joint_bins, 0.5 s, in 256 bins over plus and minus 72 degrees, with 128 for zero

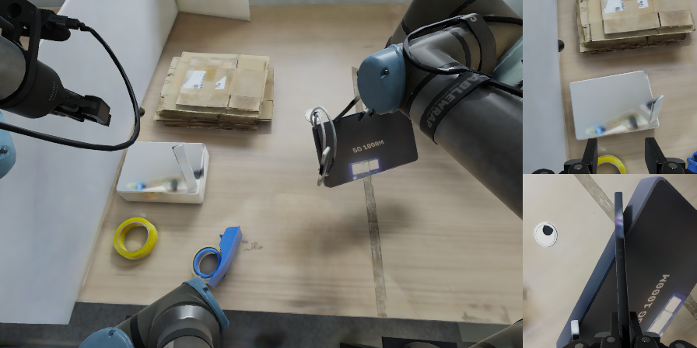R joints -64 -94 -98 -73 94 66, 533 -173 257, 6 8 -99, -63 -77 -10, 9. L joints -53 -59 -109 -86 78 42, 379 352 396, 37 -1 -93, -12 -99 -4, 43. Camera 78 20 791, 46 7 -89, 7 -100 -4

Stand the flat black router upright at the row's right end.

111 97 156 91 135 136 0 136 133 125 127 120 127 126
